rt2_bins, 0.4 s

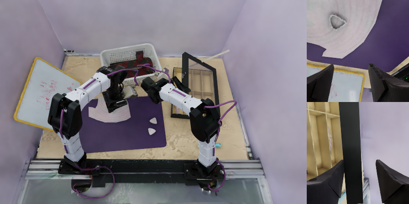R 358 -199 193, 62 -71 -33, -7 -47 88, 51. L 293 187 119, -1 1 -100, -91 -41 0, 55. Camera -158 -18 990, 49 -2 -87, 3 -100 4

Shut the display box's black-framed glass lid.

0 129 135 116 131 127 128 106 125 139 131 128 128 128 96
